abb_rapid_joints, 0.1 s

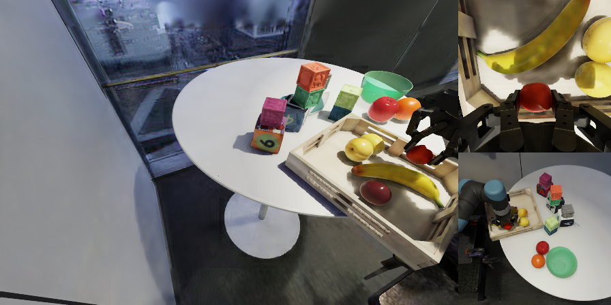R joints -201 -94 141 -138 -90 -121, 363 2 65, 0 0 -100, 99 16 0, 39. Camera 284 534 378, 63 -28 -73, -41 -91 -1
MoveAbsJ [-201.4,-93.5,141.3,-137.8,-90.0,-120.8], vmax, fine, tool0;
g_MoveTo 39.2;

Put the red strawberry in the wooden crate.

MoveAbsJ [-201.4,-91.3,142.3,-141.0,-90.0,-120.8], vmax, fine, tool0;
g_MoveTo 0.4;
